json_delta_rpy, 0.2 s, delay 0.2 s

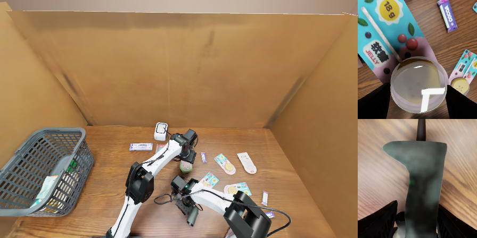R 166 -57 37, -1 5 -100, 71 -71 -5, 49. L 393 -67 136, 18 -17 -97, -34 -94 10, 65. Camera -45 -14 913, 71 0 -71, 1 -100 1

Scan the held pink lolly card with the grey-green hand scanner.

{"right": {"position": {"x": 0.2, "y": 0.9, "z": 0.4}, "rotation": {"roll": 0.1, "pitch": -0.1, "yaw": -0.3}, "grip": 0.42}, "left": {"position": {"x": -0.2, "y": 1.1, "z": -13.6}, "rotation": {"roll": -0.2, "pitch": 0.2, "yaw": 0.3}, "grip": 0.60}}
